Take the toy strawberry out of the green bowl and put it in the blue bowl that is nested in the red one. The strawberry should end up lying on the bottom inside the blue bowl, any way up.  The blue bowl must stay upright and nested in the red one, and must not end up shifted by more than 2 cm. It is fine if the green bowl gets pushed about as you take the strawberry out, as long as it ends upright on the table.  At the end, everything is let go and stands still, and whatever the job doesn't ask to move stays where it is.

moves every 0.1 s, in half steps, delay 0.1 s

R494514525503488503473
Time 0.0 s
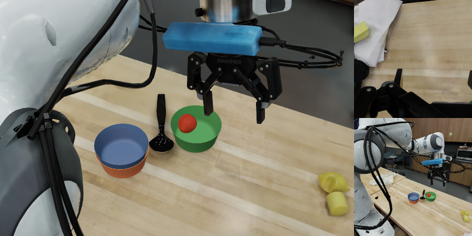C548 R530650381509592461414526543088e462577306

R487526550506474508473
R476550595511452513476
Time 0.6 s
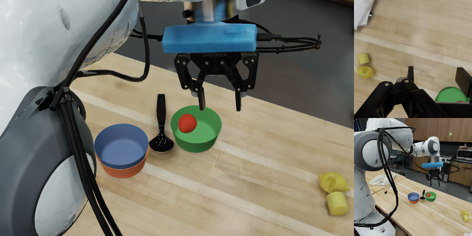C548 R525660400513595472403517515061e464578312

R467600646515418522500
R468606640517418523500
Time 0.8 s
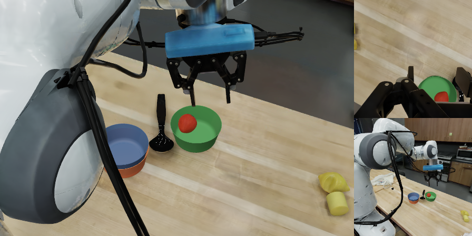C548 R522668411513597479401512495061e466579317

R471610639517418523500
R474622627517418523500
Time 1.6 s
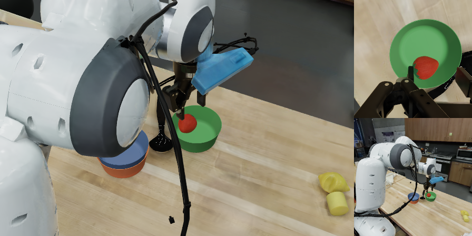C548 R515703437502600497426499433061e473588338

R502488515505494503500
R500484515505496503500
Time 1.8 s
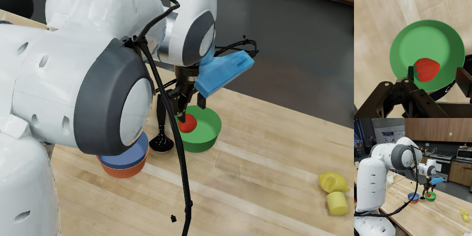C548 R515704437501600497427499431061e473588339

R501486513505496503500
R501490511
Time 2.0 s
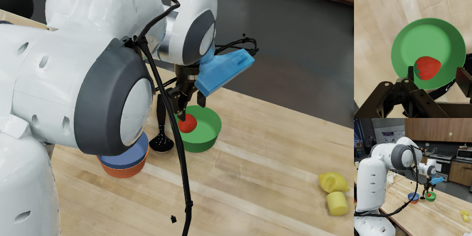C548 R515704438501600498428499431061e473588339

R501494504
hold
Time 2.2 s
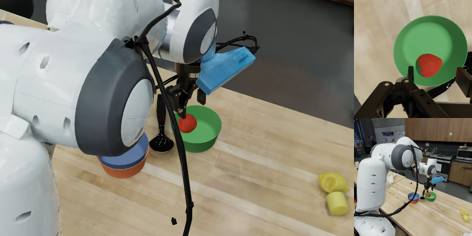C548 R515703439500600499429499430061e474588339

hold
hold
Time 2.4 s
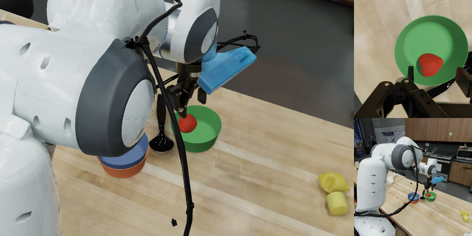C548 R515703439500600499429499430061e474588339

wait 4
R496526501500492500500
R491550502500486500500
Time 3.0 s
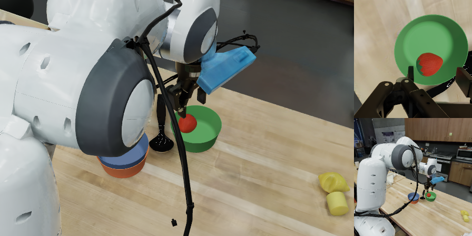C548 R515703439500600500429499429061e474588339

R491554502500486500500
R494564500498490500500
